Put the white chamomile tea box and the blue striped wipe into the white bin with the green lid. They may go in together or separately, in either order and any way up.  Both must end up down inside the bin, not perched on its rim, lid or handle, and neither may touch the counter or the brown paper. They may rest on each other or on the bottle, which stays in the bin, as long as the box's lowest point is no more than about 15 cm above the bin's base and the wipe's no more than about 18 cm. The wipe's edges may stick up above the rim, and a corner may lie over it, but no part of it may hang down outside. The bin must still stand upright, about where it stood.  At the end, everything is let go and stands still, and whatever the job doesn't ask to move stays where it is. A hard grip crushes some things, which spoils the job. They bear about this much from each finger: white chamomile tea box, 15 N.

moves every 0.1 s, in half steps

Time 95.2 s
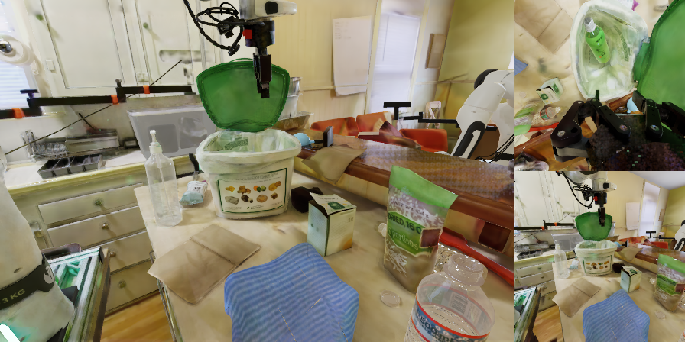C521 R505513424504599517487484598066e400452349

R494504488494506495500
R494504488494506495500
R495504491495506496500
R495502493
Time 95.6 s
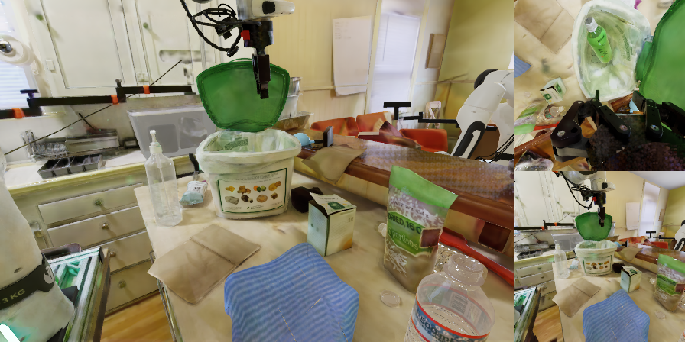C521 R504514423506599514489487598066e399452349

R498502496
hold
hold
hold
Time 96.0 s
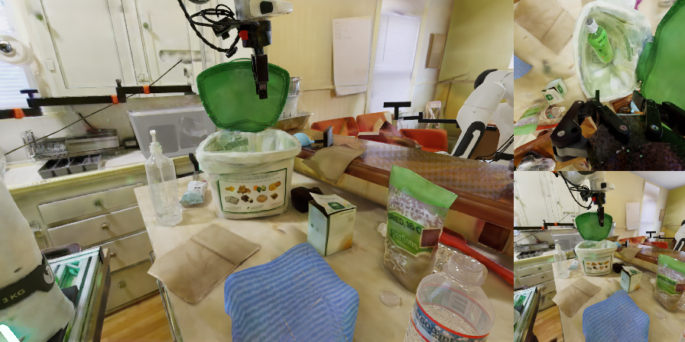C521 R504514423506599514490487599066e398452348

hold
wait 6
R517506483499496502523
R530512463497492500523
R546518442496486502520
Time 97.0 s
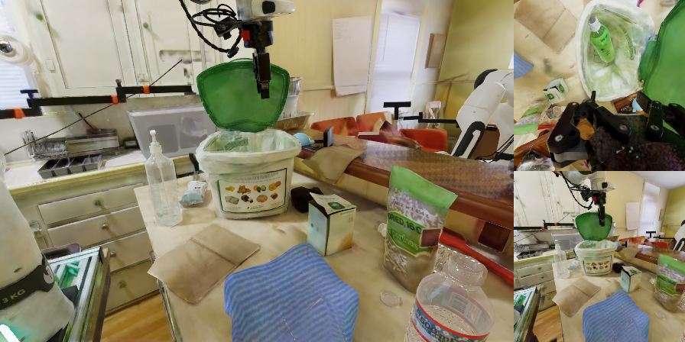C521 R506514420506599513489487599083e399452348

R555524428493482502511
R559526427493480502500
R560524425492478504500
R560522428492478504500
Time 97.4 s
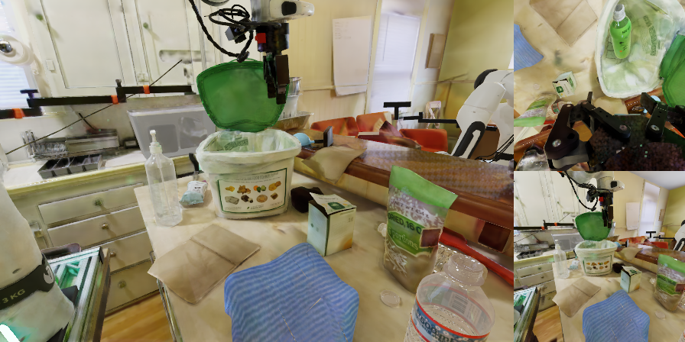C521 R514519409505599511482490598089e402452348

R560522428492478504500
R559526427491478505500
R557528428491478505500
R557530428491476505500
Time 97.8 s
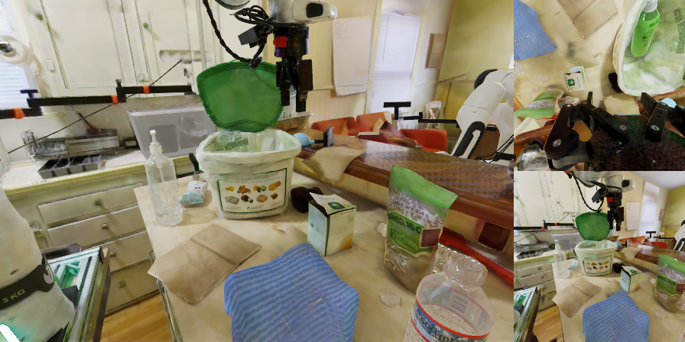C521 R522523397504600508473494596089e407454350

R555538431492478507500
R554546433492478507500
R551552436492478507500
R548560443493480505500
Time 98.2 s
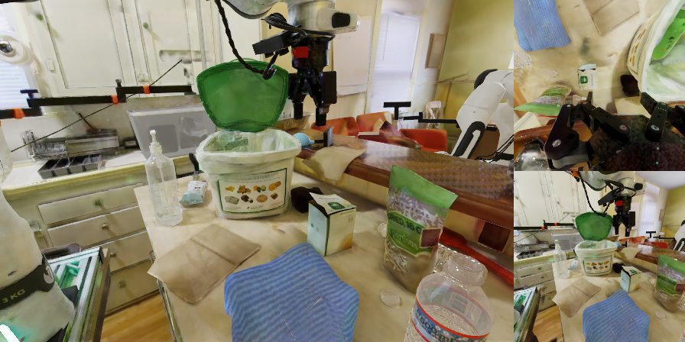C521 R529530387502600504465497594089e413456351

R547566451495482503500
R547572453496484502500
R543574463498486503500
R535570469499488502500
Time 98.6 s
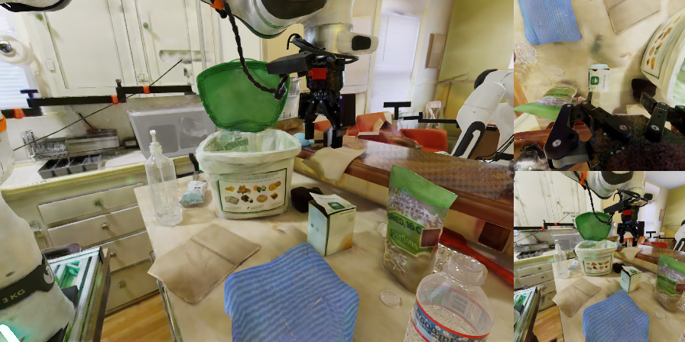C521 R535541379501600500459500591089e418459353

R529562477500490503500
R522550485502490501500
R517540488502492501500
R511526493504494501500
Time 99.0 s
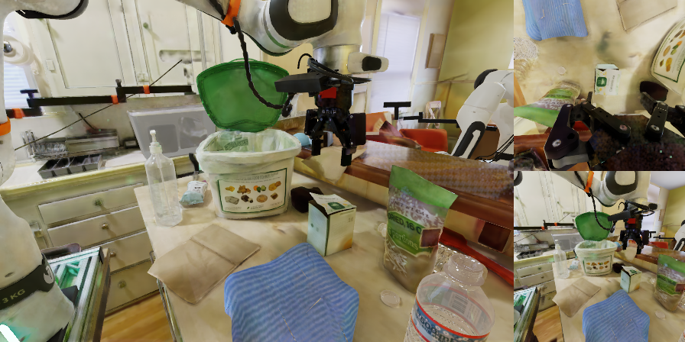C521 R538548376500600498457502590089e422461354

R507520495504494501500
R507518495504494501500
R507520495504494501500
R507522495504496501500
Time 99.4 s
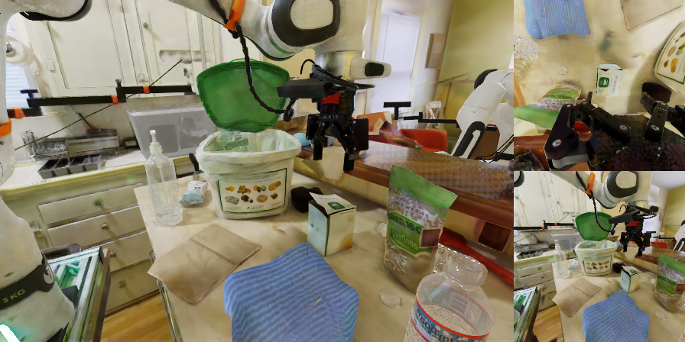C521 R539551375500600498456502590089e423462354

R507524495504496501500
R507524495504496501500
R505518497504496501500
R503512500506496502500
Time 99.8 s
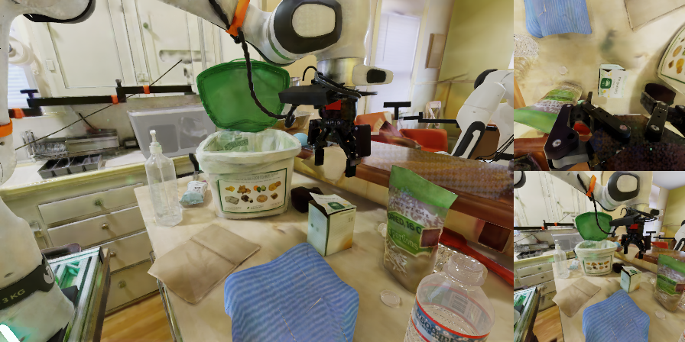C521 R540553374500600497455503589089e424462354

R502508501506496502500
R502504501507496501500
R502504504507496501500
R502504504507496501500
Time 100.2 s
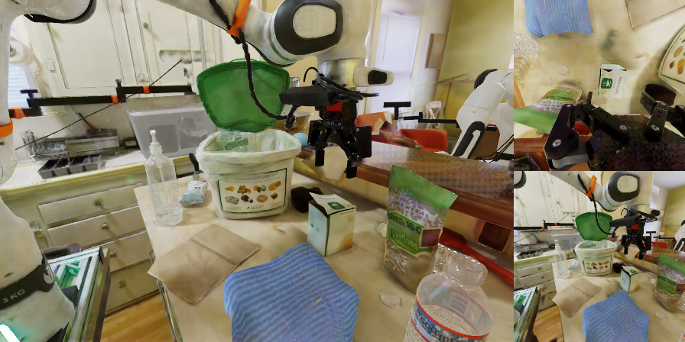C521 R540554374500600498454502589089e424462354

R500504503
R500504503
R500502503
R499502504
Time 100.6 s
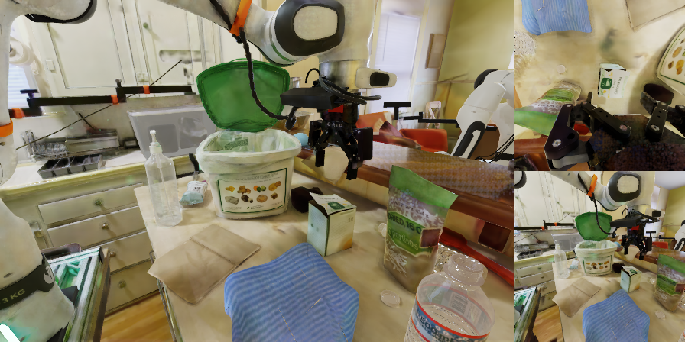C521 R540554374500600500453500589089e424462354

R499500504
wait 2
R500520503
R500538500
R501564498
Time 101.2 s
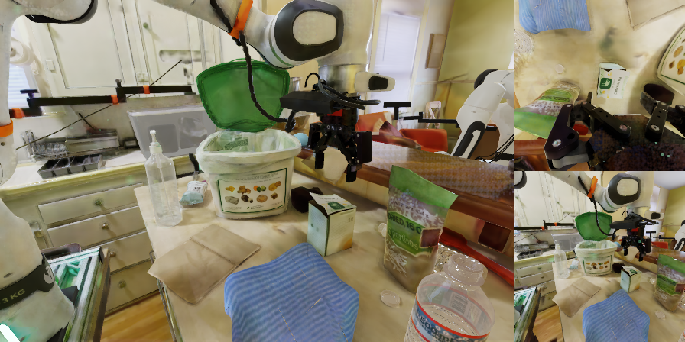C521 R540557374500600500453500588089e425463354

R501576498
R501568498
R501560498
R501546498
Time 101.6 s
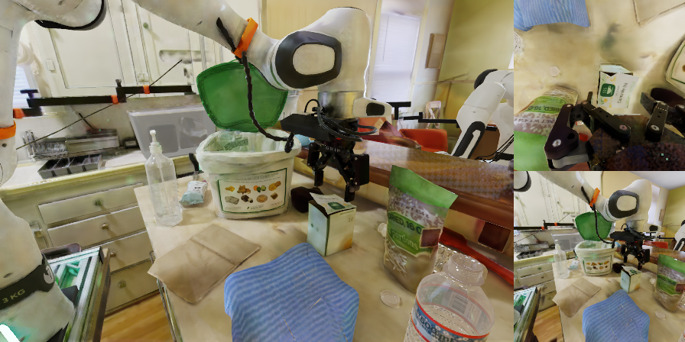C521 R540567374500600500453500589089e427465356

R501536498
R500530500
R500518500
R500516500
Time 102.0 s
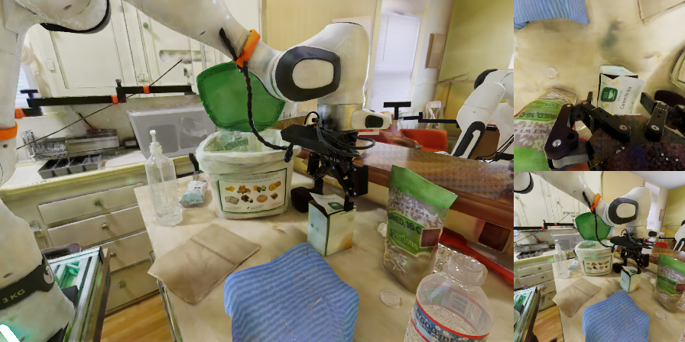C521 R540572374500600500454500589089e429466356

R500514500
R500516500
R500518500
R500520500
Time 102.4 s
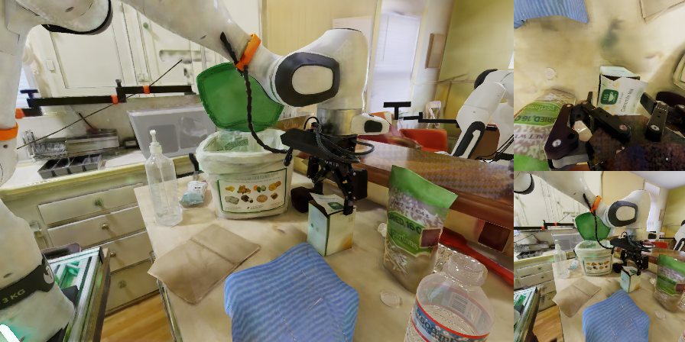C521 R540574374500600500454500589089e429466357

R501516498
R501510498
R501504498
hold
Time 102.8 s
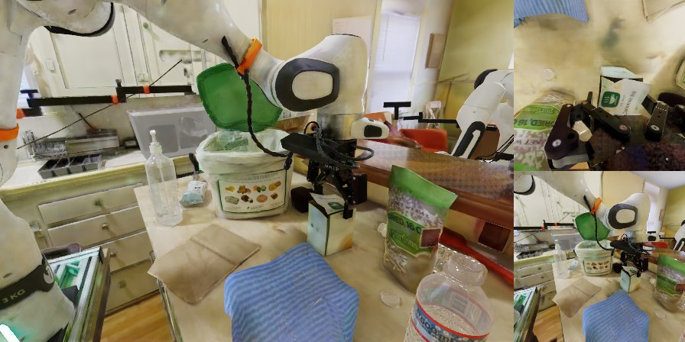C521 R540576374500600500454500589089e430467357

hold
hold
R500498500500500500477
R500498500500502500477
R499498502500502500480
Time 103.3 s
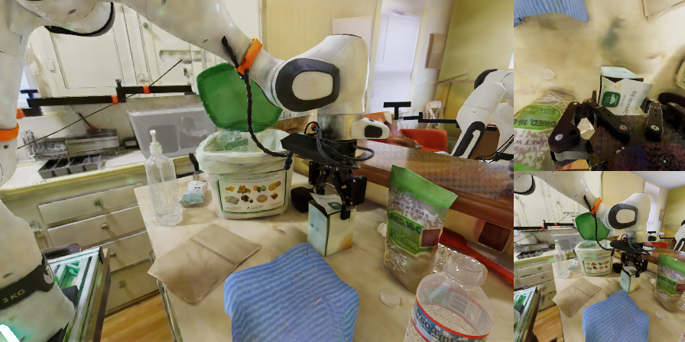C521 R540576374500600500453500589071e430467357

R499498502500502500490
hold
hold
hold
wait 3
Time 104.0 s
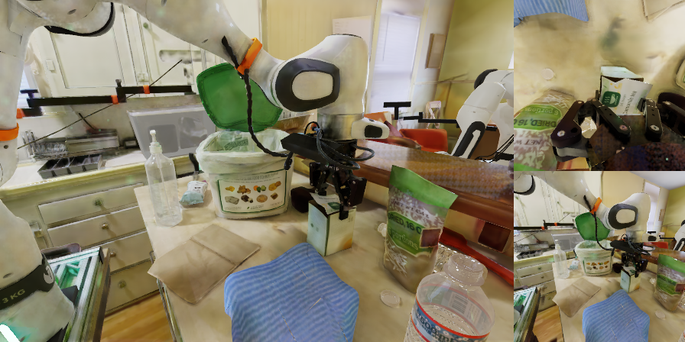C521 R540576374500600500454500589066e430467357

hold
hold
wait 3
R498484499
R498468499
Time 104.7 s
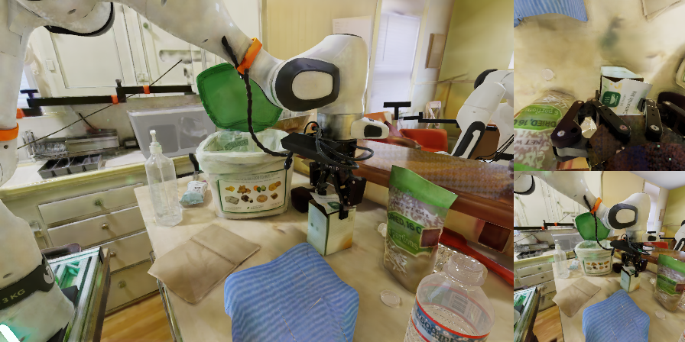C521 R541576374500600500454500589066e430467357

R498470499
R497476498
R497486498
R495496496
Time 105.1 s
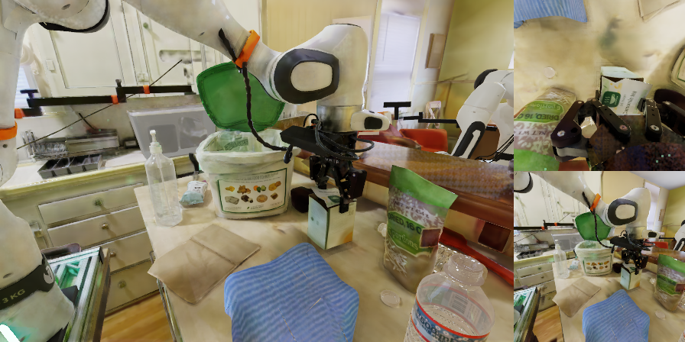C521 R540572375501600501454499589066e429466356

R498500496
R501500496
R502500497
R504500495
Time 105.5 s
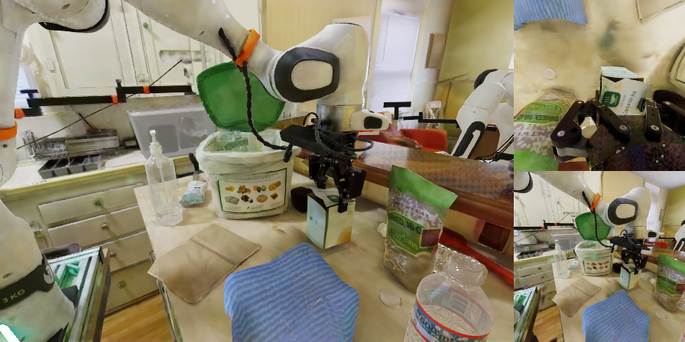C521 R540572375500600501454499589066e428465356

R504502495
R504502495
R504504495
R504504495
R502504497
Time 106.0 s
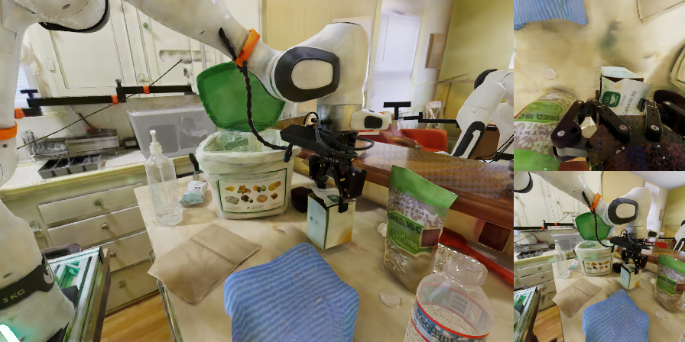C521 R540572374500600500454499589066e429466356

R502502497
R503502500
hold
hold
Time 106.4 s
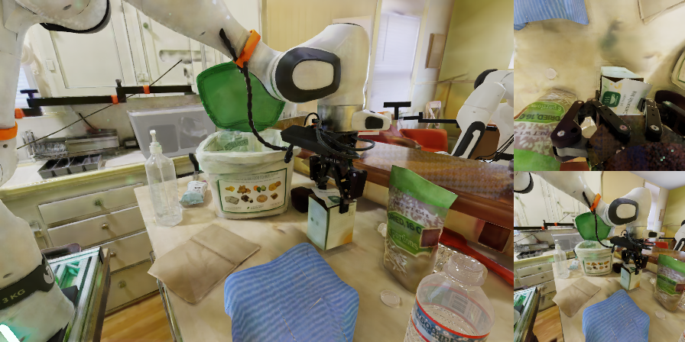C521 R540572374500600500454500589066e429466356

hold
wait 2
R498474503
R496448505501504498500
R494404508503508500500
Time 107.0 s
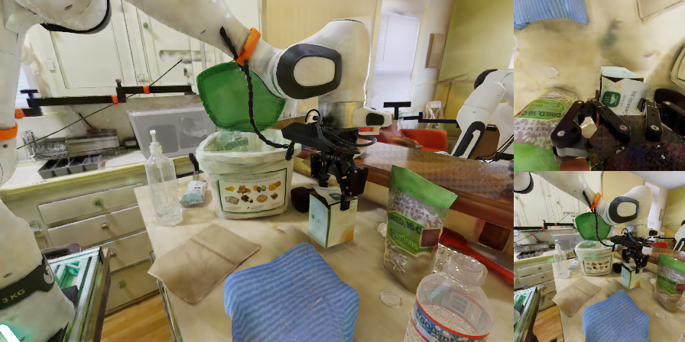C521 R541570375500600500455500589066e428465356

R487368510506510499500
R480342512507512498500
R477330512508512499500
R474330513508512499500
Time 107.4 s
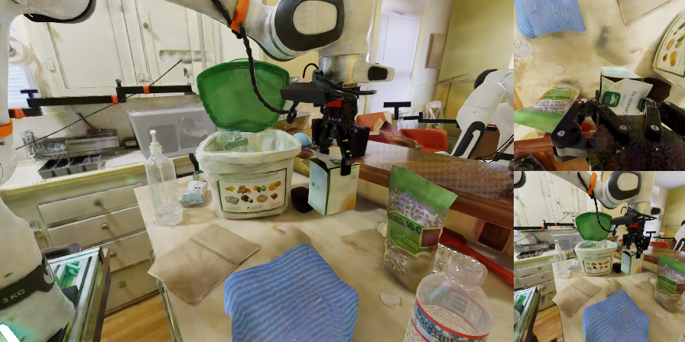C521 R540548377500600502461498592066e423462354

R476334514508512499500
R469346529507514498500
R462354544507516498500
R453388559507514498500
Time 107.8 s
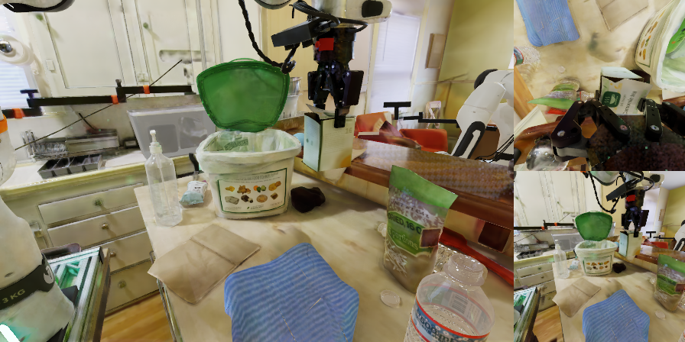C521 R537525381502600506468495595066e418458352

R445416569507512498500
R441440571506510499500
R453464552504508501500
R449480554504506501500
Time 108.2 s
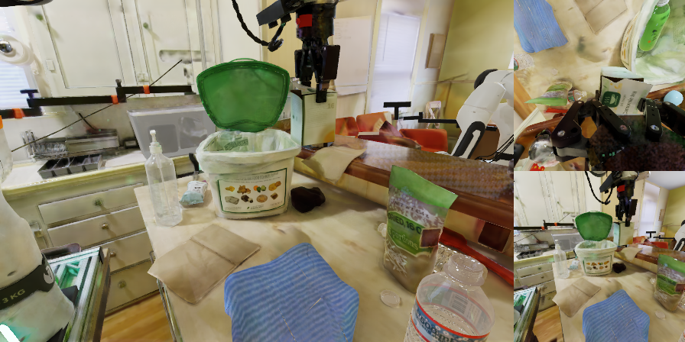C521 R531515391503600508474493596066e413456352

R444490560506506499500
R434494570506508499500
R441496558506506499500
R438496561505506497500
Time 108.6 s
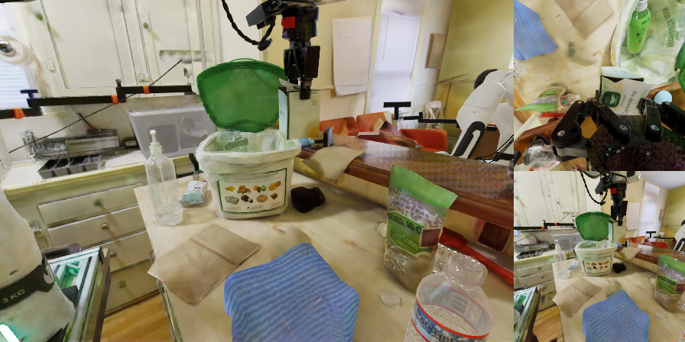C521 R524514400502600509478492597066e410455352

R439498564507506495500
R434500570507506495500
R444502557507504495500
R444502557507504495500
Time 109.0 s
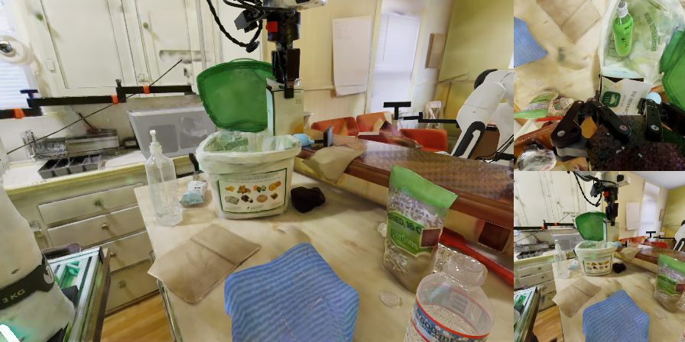C521 R517514410503599511481490598066e406454351

R448502553507504495500
R449502551505504497500
R453502547505504497500
R459502539505504497500
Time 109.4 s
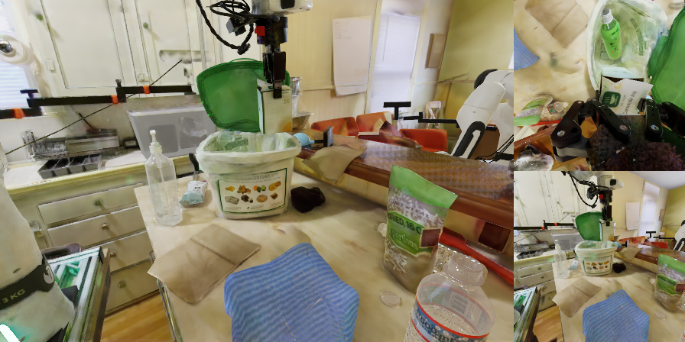C521 R511514417503599512484489598066e404453351

R470502525504502495500
R475502518504500495500
R476500517504500495500
R475500518504500495500
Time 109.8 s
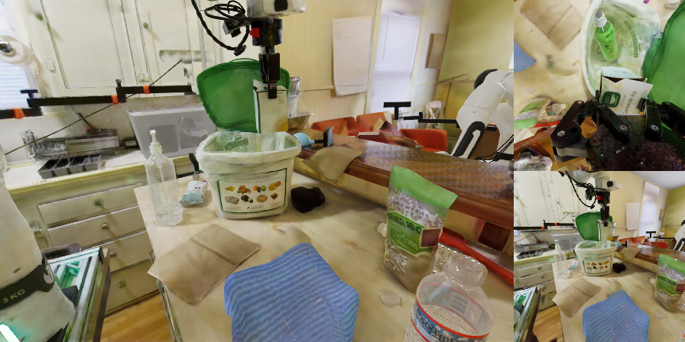C521 R509514420503599512486489598066e403453351

R475500518504500495500
R475500518504500495500
R475502518504500495500
R476502517504500495500
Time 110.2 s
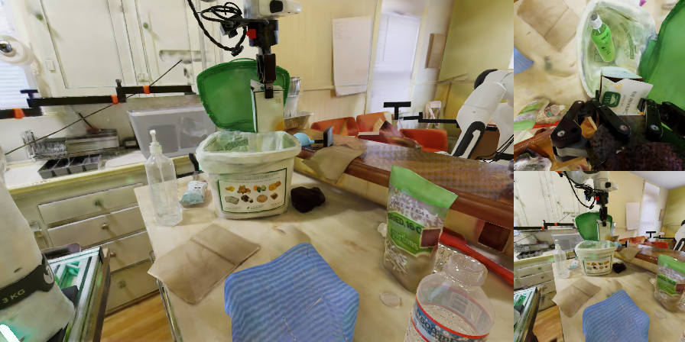C521 R507514423504599512486488598066e402453351

R480502512504500495500
R484500508504500495500
R488500503504498495500
R489500501504498495500
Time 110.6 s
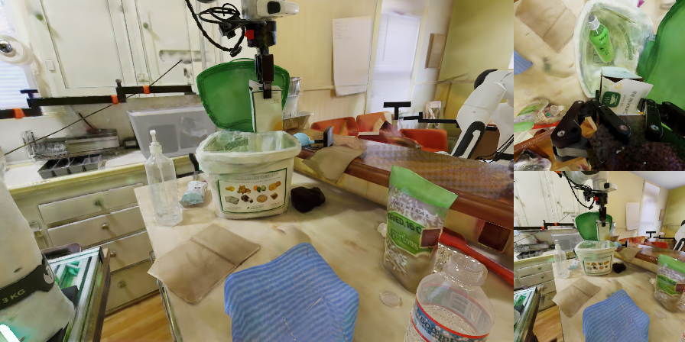C521 R506514424504599512487488598066e401453351

R489500501504498495500
R489500501
R489500501
R490500500
